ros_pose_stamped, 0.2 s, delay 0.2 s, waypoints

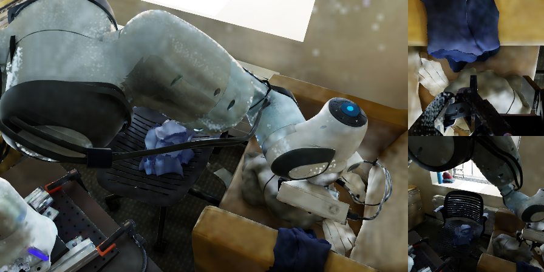R 512 -426 335, 1 1 -100, -30 95 1, 56. Camera 71 -502 1070, 47 42 -78, 67 -74 0
pose: {position: {x: 0.5118, y: -0.4262, z: 0.3348}, orientation: {x: -0.154, y: 0.988, z: 0.004, w: 0.005}}
gripper: {position: 0.0562}

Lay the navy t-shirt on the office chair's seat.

pose: {position: {x: 0.4595, y: -0.5152, z: 0.3187}, orientation: {x: -0.150, y: 0.989, z: 0.001, w: 0.000}}
gripper: {position: 0.0561}
